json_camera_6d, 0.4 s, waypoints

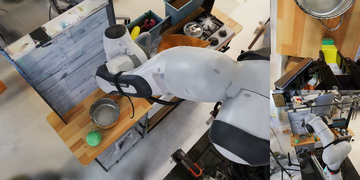R -57 -20 964, 1 46 89, -80 -53 28, 29. Camera 944, 0 -45 -89
{"arm": {"position": [-0.057, -0.020, 0.964], "rotation": [-0.604, 0.709, -0.363, -0.797, -0.533, 0.284], "gripper": 0.029}}

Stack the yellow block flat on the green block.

{"arm": {"position": [-0.062, -0.022, 0.966], "rotation": [-0.605, 0.711, -0.358, -0.796, -0.538, 0.277], "gripper": 0.000}}
